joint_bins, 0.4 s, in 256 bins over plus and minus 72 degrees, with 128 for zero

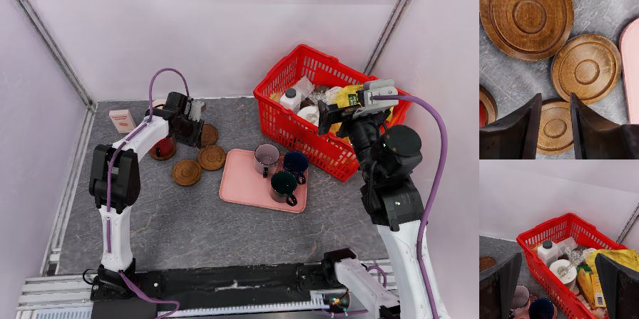R joints 9 49 73 -16 2 -7, 294 -262 481, 98 14 12, 13 -98 12, 84. L joints -18 125 100 -37 14 5, 468 111 74, 37 -37 -85, -48 -86 17, 30. Camera -138 -13 967, 51 -3 -86, -5 -100 1

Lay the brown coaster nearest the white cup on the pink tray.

128 128 128 128 128 128 255 128 128 128 128 128 128 92
